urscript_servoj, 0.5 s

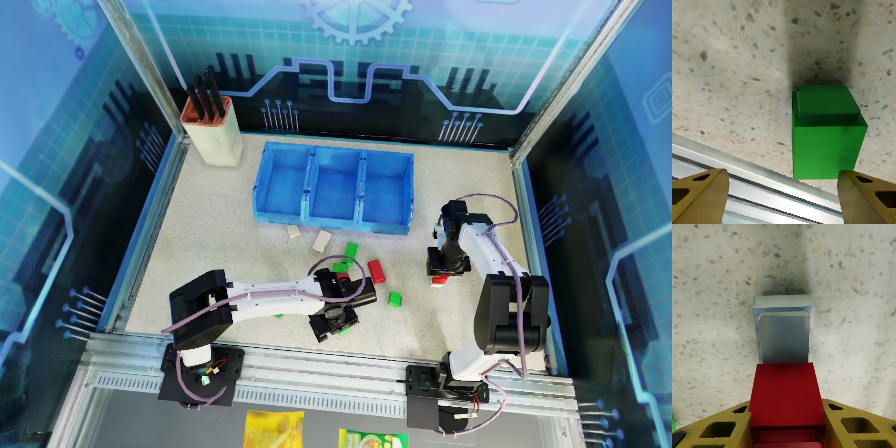R joints 3 98 64 -61 0 1, 270 -291 55, -9 0 -100, 5 -100 0, 31. L joints -68 107 73 -53 10 -101, 100 -22 48, -14 -9 -99, 53 -85 1, 54. Camera -84 -30 980, 46 3 -89, 9 -100 1
servoj([0.0564, 1.7047, 1.1154, -1.0629, 0.0038, 0.0100]) # right
rq_move(173) # right
servoj([-1.1908, 1.8611, 1.2674, -0.9306, 0.1727, -1.7645]) # left
rq_move(113) # left

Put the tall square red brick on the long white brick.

servoj([0.0564, 1.7021, 1.1154, -1.0629, 0.0038, 0.0099]) # right
rq_move(184) # right
servoj([-1.2005, 1.9750, 1.3285, -0.8738, 0.1713, -1.7929]) # left
